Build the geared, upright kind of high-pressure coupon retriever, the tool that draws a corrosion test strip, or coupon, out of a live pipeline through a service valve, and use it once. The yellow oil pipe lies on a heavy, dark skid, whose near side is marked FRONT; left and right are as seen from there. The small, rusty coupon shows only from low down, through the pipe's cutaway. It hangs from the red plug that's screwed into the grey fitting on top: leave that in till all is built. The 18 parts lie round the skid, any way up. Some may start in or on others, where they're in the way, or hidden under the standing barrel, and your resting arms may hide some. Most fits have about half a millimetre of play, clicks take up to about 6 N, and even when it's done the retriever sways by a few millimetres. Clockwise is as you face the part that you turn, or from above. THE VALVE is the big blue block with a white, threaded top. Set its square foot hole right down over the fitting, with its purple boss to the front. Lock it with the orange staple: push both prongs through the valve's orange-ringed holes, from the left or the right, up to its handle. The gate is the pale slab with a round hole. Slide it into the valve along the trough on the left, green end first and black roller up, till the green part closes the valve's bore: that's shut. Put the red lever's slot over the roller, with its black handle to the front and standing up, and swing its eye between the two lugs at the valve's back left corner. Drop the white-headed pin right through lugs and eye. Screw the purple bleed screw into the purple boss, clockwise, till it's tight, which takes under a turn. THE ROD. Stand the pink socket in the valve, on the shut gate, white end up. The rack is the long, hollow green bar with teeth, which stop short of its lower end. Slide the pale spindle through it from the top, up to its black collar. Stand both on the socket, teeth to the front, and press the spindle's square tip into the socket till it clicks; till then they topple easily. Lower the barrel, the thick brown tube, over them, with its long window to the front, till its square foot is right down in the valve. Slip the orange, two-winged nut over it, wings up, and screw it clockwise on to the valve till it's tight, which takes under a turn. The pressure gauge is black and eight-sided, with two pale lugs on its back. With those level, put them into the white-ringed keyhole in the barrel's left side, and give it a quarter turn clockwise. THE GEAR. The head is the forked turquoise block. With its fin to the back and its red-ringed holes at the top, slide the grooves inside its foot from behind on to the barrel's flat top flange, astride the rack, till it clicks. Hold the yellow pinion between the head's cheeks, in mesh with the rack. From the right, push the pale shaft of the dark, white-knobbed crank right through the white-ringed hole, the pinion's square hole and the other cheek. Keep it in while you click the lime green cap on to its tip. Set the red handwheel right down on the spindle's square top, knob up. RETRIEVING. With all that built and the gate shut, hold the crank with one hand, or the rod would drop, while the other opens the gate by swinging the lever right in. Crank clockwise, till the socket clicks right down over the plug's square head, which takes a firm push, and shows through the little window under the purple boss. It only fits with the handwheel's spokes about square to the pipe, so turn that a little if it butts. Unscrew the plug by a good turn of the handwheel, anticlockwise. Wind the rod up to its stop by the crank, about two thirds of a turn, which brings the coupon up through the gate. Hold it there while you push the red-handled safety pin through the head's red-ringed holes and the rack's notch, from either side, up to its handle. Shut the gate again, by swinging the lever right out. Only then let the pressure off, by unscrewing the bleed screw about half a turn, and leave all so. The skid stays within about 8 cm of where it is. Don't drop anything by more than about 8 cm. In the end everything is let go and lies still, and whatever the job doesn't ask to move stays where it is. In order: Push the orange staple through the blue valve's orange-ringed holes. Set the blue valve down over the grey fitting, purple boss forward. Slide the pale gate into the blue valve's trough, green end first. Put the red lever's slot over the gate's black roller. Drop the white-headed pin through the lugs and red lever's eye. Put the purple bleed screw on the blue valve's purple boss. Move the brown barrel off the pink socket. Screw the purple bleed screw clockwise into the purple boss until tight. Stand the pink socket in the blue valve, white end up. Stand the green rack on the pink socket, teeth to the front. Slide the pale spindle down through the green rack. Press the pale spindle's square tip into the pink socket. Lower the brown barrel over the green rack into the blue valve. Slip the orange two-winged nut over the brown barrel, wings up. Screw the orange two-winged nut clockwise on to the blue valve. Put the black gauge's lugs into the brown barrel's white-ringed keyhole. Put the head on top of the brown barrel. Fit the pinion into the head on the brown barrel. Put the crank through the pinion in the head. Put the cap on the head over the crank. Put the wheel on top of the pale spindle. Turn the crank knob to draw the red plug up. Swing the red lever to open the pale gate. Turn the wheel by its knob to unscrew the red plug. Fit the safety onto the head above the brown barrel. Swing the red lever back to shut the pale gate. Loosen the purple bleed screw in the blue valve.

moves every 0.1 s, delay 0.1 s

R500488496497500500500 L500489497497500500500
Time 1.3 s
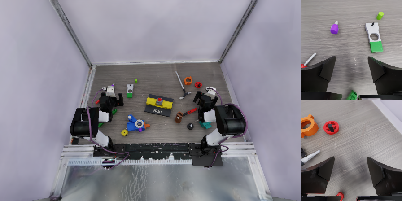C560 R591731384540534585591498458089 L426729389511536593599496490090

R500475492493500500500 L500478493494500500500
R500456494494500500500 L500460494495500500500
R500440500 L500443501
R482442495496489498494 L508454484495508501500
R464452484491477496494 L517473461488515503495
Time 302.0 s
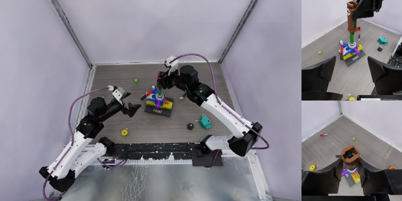C560 R505656375433524570572499569040 L473660346576513564564499423089

R500508501
R500508500
R500506500
hold
hold
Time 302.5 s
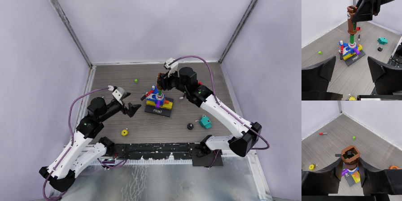C560 R505659375433525570572499569040 L473660346576513564564499423089

hold
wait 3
R500503500
R499505500
R499508500
R499509500
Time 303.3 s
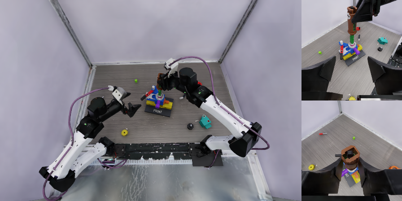C560 R505659375433525570572499569040 L473660346576513564564499423089

R500509501
R500508500
R499504500
R499505500
R500505500
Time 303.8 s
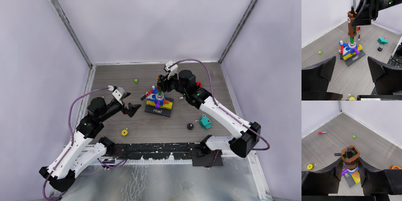C560 R505663374433525570572499569040 L473660346576513564564499423089

R500507500
R500504500
hold
hold
hold
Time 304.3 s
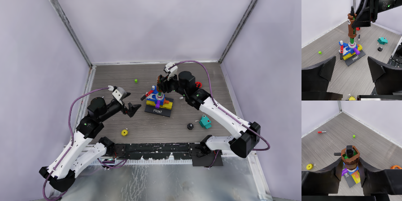C560 R505665374433525570572499569040 L473660346576513564564499423089

R500505501
R499511501501500501490
R499517501
R499520501
R499518502
R499515501
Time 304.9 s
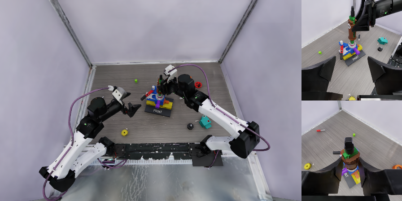C560 R505670374433525570572499569040 L473660346576513564564499423089

R498510501
R498507501
R499505501
R499506500
R499507500500500500490
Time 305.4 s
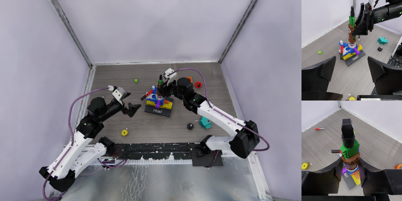C560 R505677374433525570572499569040 L473660346576513564564499423089

R499507500
R500505500
R500504501
R500503501
hold
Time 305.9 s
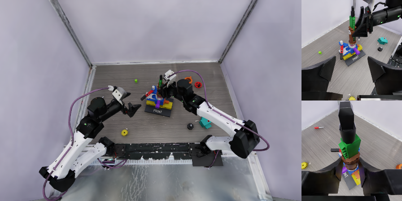C560 R505679374433525570572499569040 L473660346576513564564499423089

hold
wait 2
R499504500
R499507500
R499509501
R500511501500499500490
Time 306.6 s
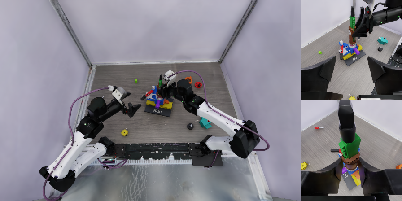C560 R505680374433524570572499569040 L473660346576513564564499423089

R500510501
R499510501
R499508502
R498508502
R499510501
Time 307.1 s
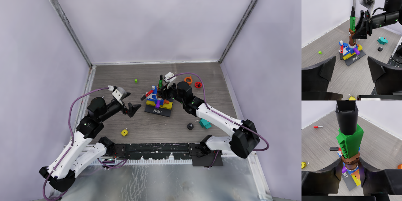C560 R505683374433524571572499569040 L473660346576513564564499423089

R499512501
R499511501
R498508501
R499508501
R499507501498499498490
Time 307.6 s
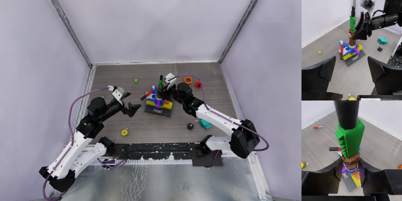C560 R505684374433522571572498569040 L473660346576513564564499423089

R498507501498499498490
R498507501498499498490
R499507501
R499505501
R500502500
hold
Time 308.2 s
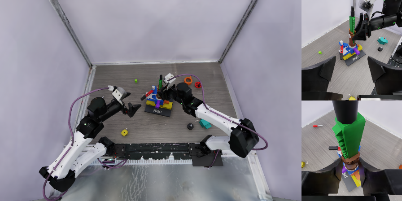C560 R505685374433524570572499569040 L473660346576513564564499423089

hold
R500501500499500499516
R500501500499501499516
R500501500499501499516
hold
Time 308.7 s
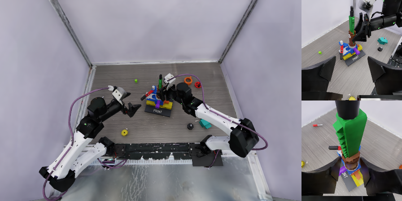C560 R505686374433525570572499570053 L473660346576513564564499423089

R500497501
R500495501
R500495501
R514494486500500500500
R528493471498500499500
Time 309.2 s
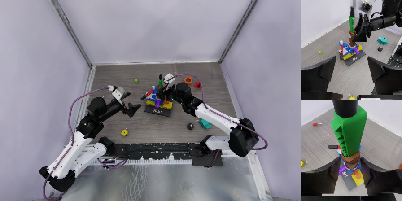C560 R505687374433526569572499570055 L473660346576513564564499423089

R542497466493506499500
R549506466488510500500
R553522480477521499506
R555537491467529498506
R551538504464536498507
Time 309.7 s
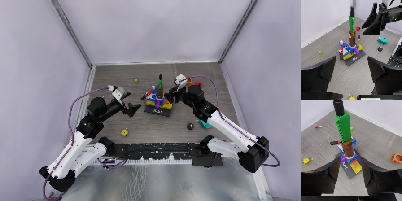C560 R519679366439527574578504562058 L473660346576513564564499423089

R547524513467539499500
R540516523472542500505
R538517527474544499500
R536519530478546497505
R535518532481547496500
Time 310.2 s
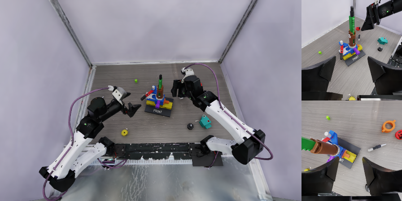C560 R532684374474555579597517520065 L473660346576513564564499423089

R536518534485549494505
R537517536488550493500
R538518538493550490505
R539519537496550488500
R538521536500547485506
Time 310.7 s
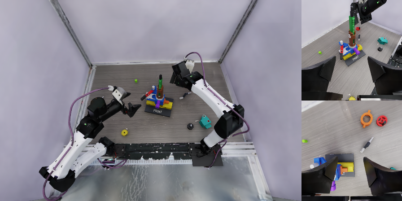C560 R539689391518568571594510466071 L473660346576513564564499423089

R538521535503545483500
R537521530505540482505
R536520526507536480500
R536524525510533479505
R535528527513531476500
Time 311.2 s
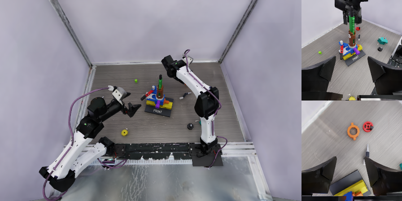C560 R546698409557561556570500428078 L473660346576513564564499423089

R533541527514527475506
R531552527514523475500
R529556517511517477500
R526551512510513479500
R522538505508508483500
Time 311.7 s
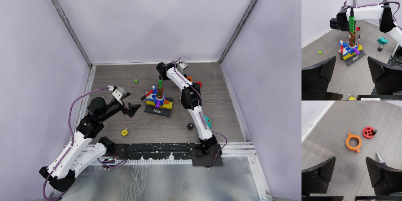C560 R552721422581540543547498412084 L473660346576513564564499423089

R518526503507505486500
R515510499505503489500
R513502498503502490500
R512502496501501491500
R511502495499501491500
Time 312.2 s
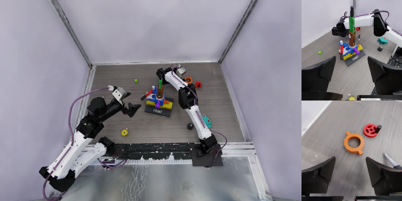C560 R555730424586532541542502409084 L473660346576513564564499423089

R511500495499501491500
R511500495498501491500
R509499495498500492500
R506497497499500495500
R503494498
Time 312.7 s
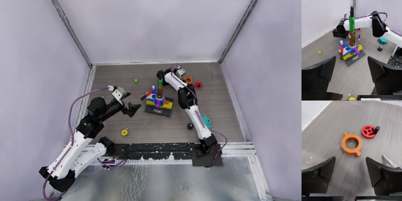C560 R557731423588527540541499409084 L473660346576513564564499423089

R502496498
R501498498
R500499498
R500497499
R499496500
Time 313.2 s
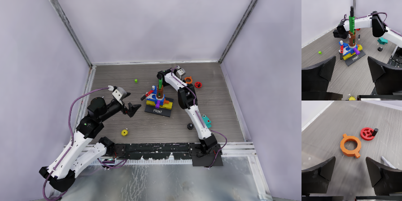C560 R558731423589524540542497409084 L473660346576513564564499423089

R499495501
R498493502
R498493502
R500494504
R502496506
R505498507
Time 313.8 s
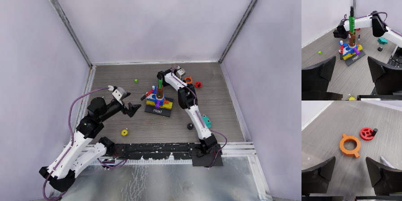C560 R558731422589524540542496409084 L473660346576513564564499423089

R507502507501500501500
R508504506
R507505506
R505504507
R505503507
